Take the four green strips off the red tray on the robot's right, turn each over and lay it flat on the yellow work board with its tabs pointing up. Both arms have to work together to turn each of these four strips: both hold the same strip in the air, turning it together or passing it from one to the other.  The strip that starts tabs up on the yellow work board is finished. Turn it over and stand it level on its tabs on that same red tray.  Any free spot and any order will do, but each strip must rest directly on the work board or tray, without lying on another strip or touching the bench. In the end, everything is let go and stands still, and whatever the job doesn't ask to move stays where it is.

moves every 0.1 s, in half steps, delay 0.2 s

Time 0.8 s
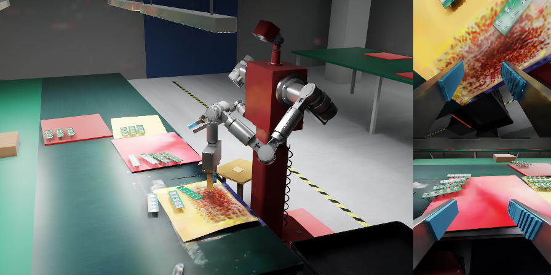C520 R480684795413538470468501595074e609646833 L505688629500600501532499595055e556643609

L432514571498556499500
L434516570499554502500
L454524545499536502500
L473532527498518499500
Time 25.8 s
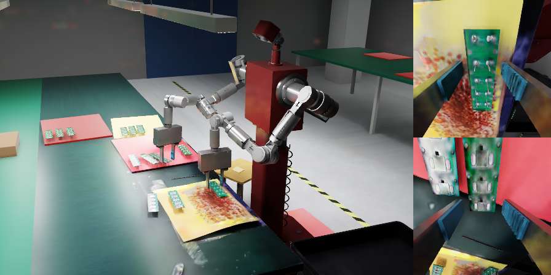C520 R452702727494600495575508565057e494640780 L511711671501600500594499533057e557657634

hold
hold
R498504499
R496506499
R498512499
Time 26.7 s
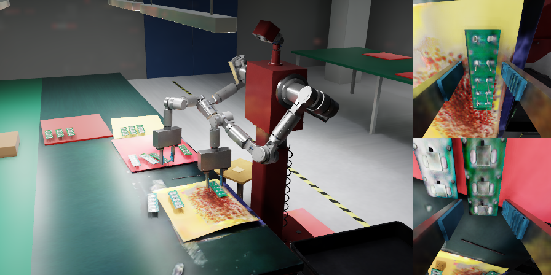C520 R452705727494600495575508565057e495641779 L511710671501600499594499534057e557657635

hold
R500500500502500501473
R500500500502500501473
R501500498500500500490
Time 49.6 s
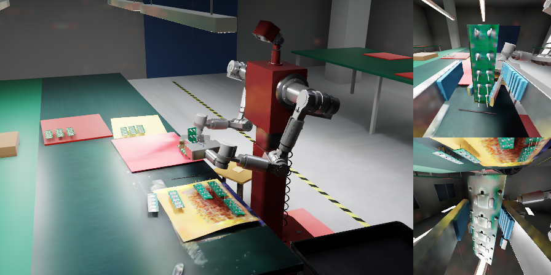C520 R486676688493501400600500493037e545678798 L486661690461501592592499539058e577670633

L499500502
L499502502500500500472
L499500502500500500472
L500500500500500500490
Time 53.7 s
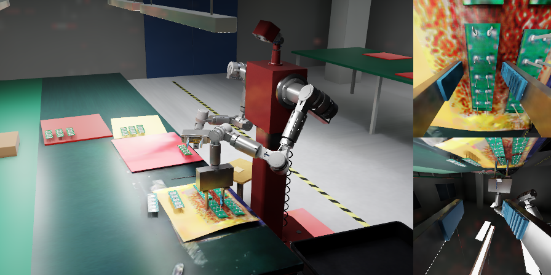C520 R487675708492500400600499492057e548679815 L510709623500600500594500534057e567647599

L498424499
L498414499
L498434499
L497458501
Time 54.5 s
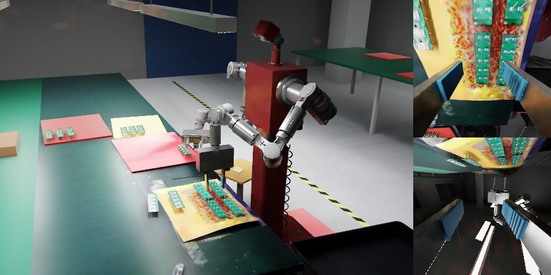C520 R487675708492500400600499492057e548679815 L510689623500600500594500534057e561639597

hold
hold
hold
hold
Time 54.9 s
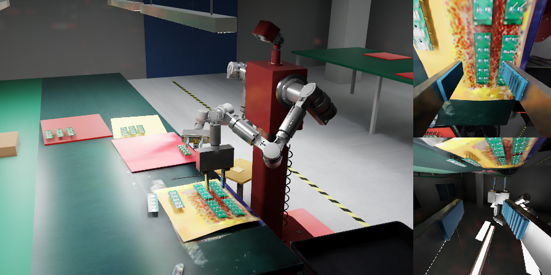C520 R487675708492500400600499492057e548679815 L510689623500600500594500534057e561639597

hold
hold
hold
hold
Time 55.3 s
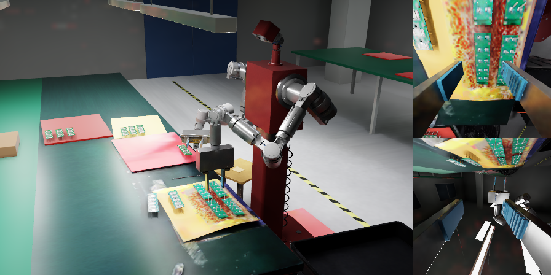C520 R487675708492500400600499492057e548679815 L510689623500600500594500534057e561639597

hold
hold
hold
hold
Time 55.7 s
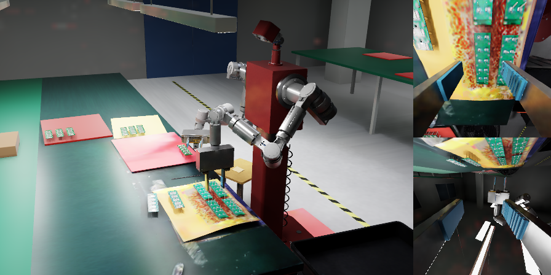C520 R487675708492500400600499492057e548679815 L510689623500600500594500534057e561639597

done
